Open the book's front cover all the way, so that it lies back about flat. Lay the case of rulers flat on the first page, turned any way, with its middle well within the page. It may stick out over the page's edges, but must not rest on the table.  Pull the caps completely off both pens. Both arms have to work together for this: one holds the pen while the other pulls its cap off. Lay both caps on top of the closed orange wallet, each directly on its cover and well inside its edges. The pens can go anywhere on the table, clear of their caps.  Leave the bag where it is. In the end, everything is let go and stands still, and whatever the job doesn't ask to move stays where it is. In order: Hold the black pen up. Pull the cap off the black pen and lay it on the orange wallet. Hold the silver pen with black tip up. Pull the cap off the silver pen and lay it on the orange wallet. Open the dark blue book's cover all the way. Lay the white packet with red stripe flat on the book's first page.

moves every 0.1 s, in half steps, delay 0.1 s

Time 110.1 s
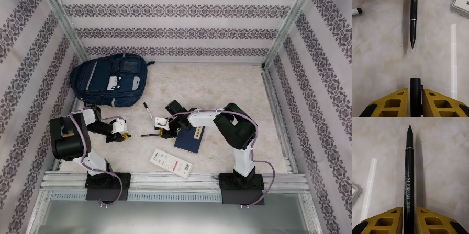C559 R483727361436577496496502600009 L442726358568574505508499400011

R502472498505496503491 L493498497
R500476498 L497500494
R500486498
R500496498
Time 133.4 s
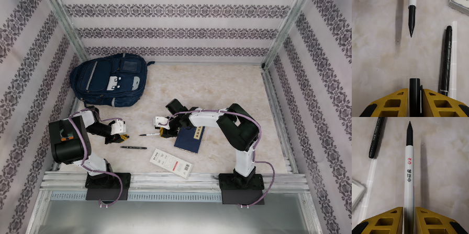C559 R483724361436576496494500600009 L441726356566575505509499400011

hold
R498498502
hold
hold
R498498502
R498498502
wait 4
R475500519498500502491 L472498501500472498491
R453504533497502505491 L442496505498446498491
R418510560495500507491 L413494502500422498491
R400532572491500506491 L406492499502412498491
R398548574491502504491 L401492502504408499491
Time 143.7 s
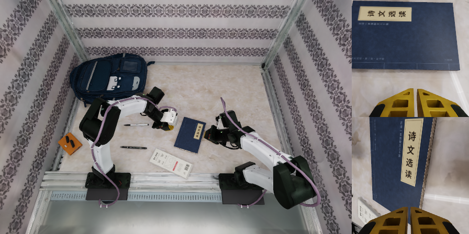C559 R538719353447580528579558482000 L498721366562575478469498405000

L501498504
L501498504
R497516519507498503500 L514516508506498497500
R495532538515498505500 L527534511509498494500
R494548536513498504500 L528550507507498495500
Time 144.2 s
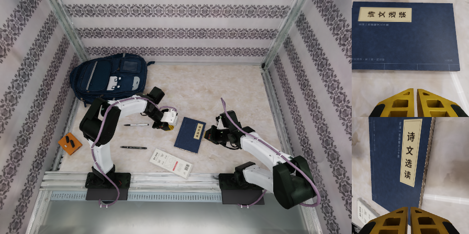C559 R539721353448580529579558482000 L499722366562575478468499405000

R493548528509496504500 L520562500504498497500
R490532522509494504500 L509556496500496500500
R489524518509494504500 L507546497498496502500
R487520508507494503500 L503534495
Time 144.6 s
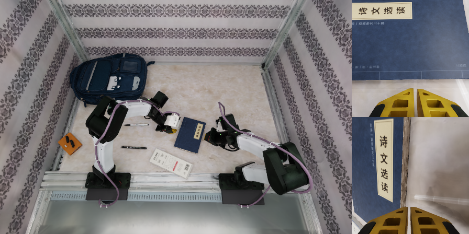C559 R540730355449581528579557479000 L502729365563575477466500406000

R488518502502494502500 L501530494498496502500
R490510502502494502500 L497522494498494502500
R491506506502494502500 L495518497498494502500
R491502506503494504500 L493516497498494502500
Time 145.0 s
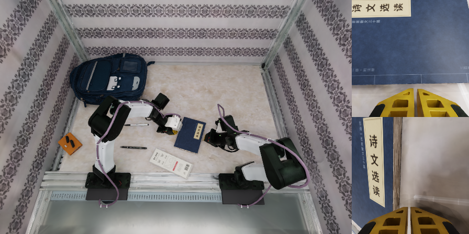C559 R540733355449581528580557479000 L503732364562575477466499406000

R491502504502494502500 L493514497498494502500
R491500504503494504500 L493516497498494502500
R489500504505494503500 L493516497498494502500
R491500504502494502500 L496512499
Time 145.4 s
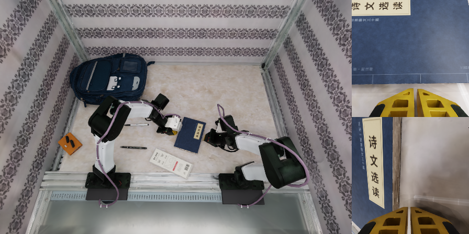C559 R540733355449581528580557479000 L503732364563575477467499406000

R492498501502494502500 L498506502
R494498499 L499504504
R494496499 L498504502
R494496499 L496504501
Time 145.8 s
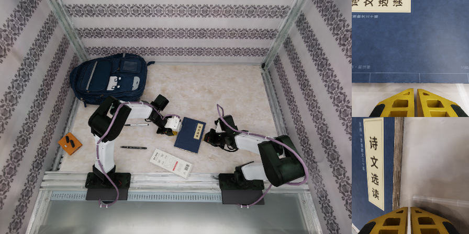C559 R539733355449581528580557481000 L503733364563574478468498405000

R496498499 L496504501
R496498501
hold
hold
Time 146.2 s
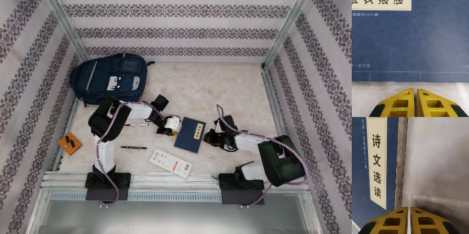C559 R539733355448581528580558482000 L503733364563575478469499405000

hold
R494500509502504502500 L502502500
R485500515502506502500 L506502501
R481502516500506502500 L508504500
R483500515500508500500 L510504500
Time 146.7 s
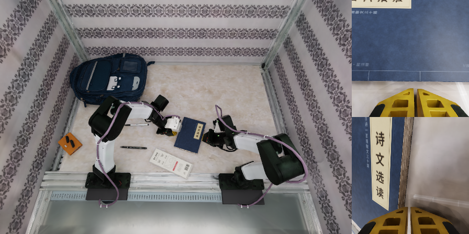C559 R537733355447580527580558484000 L503734364562575478469498405000

R486498515498508498500 L510504498
R488500510497508496500 L509506496
R490490510497506496500 L507506497
R489482508 L507506497
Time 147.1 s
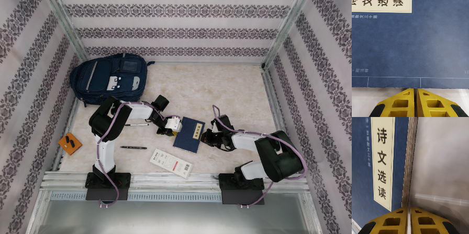C559 R535734355447581526579558482000 L503734364563575478469498405000

R484470511503502504500 L507506497
R478460514507500513500 L507506497
R471442518511498526500 L507506497
R465428521518496539500 L507506497
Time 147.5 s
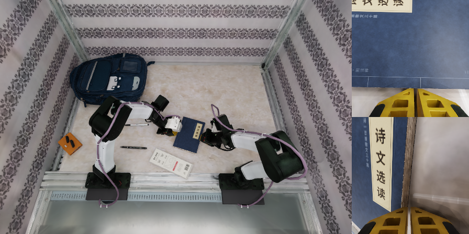C559 R535733355449582526581556481000 L503734364563575478469498405000

R462412523523496555500 L507506497
R458400526529494566500 L507506497
R466412523528498562500 L507506497
R473426519524500554500 L507506497
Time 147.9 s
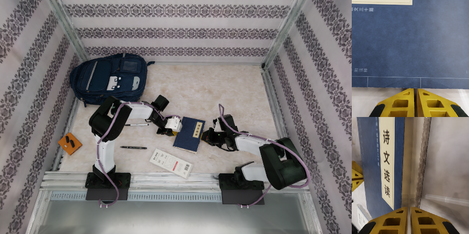C559 R534728355437572529570569482000 L503734364563575478469498405000

R475436519522498543500 L507506497
R477444519520498531500 L507506497
R479450518519496523500 L507506497
R481454518518496519500 L507506497
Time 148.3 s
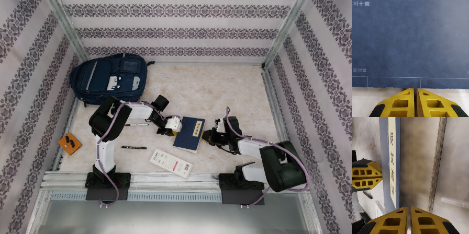C559 R533725356429562533560578483000 L503734364563575478469498405000

R481456518517496517500 L507506497
R481458518515498515500 L507506497
R483460515515498515500 L507506497
R488470510510500510500 L507506497
